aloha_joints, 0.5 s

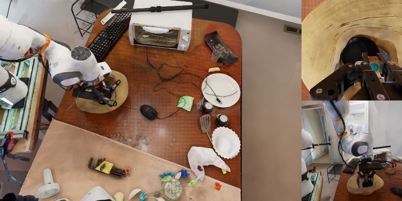R joints -52 20 39 -145 -33 158 -57, 442 -49 122, -1 1 -100, -96 29 1, 19. Camera 660 -554 1078, 4 43 -90, 100 -8 0
[-0.899, 0.351, 0.685, -2.531, -0.579, 2.755, -0.989, 0.22]

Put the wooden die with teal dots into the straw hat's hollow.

[-0.759, 0.462, 0.528, -2.477, -0.729, 2.814, -0.837, 0.00]
